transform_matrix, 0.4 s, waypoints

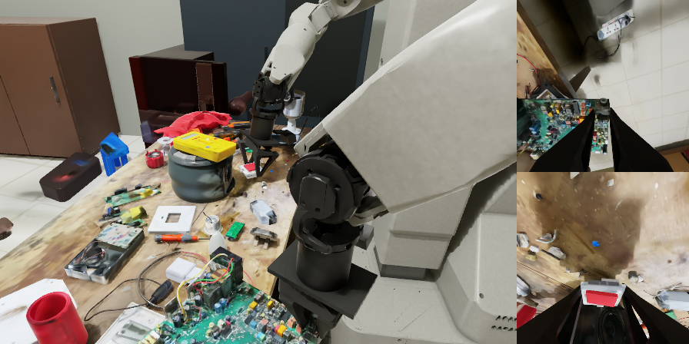R 433 16 32, 16 11 -98, -59 81 -1, 56. L 287 507 88, 0 1 -100, -87 50 1, 22. Camera 323 773 451, 11 -86 -49, -99 -13 0
right matrix: -0.793 -0.587 0.165 0.433 -0.577 0.809 0.107 0.016 -0.196 -0.010 -0.980 0.032; gripper: 0.056
left matrix: -0.496 -0.869 -0.002 0.287 -0.869 0.496 0.008 0.507 -0.006 0.006 -1.000 0.088; gripper: 0.022

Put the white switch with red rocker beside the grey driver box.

right matrix: -0.964 -0.163 0.208 0.415 -0.160 0.987 0.032 0.083 -0.210 -0.003 -0.978 0.056; gripper: 0.051
left matrix: -0.495 -0.869 -0.003 0.286 -0.869 0.495 0.008 0.507 -0.006 0.006 -1.000 0.088; gripper: 0.000
